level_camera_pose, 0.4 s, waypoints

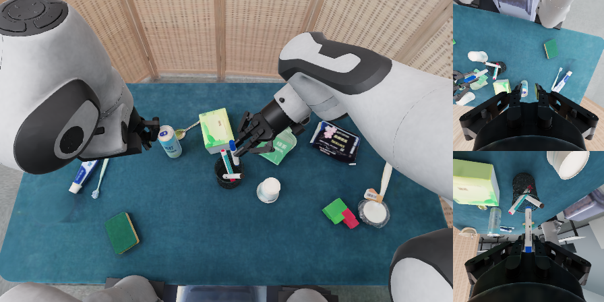R 29 635 259, -71 57 -41, 43 -11 -90, 15. L -193 510 216, -1 100 1, -99 -1 -17, 30. Camera 852, 0 93 37, 100 0 0
R507659315429557459543489410015 L452627304499600501401499483030

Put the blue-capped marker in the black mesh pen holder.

R508667316428556459544491411000
